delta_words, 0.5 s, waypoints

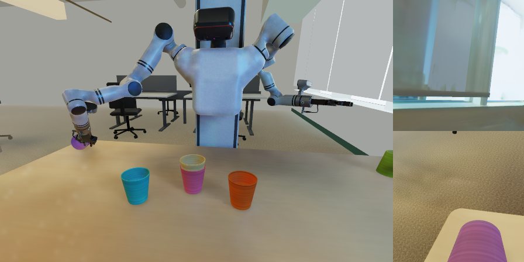R -534 314 867, -32 71 63, 95 22 23, 22. L 645 108 799, 68 -2 -74, -73 -14 -67, 63. Camera 341, 0 28 96, 100 0 0

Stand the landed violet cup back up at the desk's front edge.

R left 1 tipaway 0 close 22 L right 0 tipaway 0 open 1
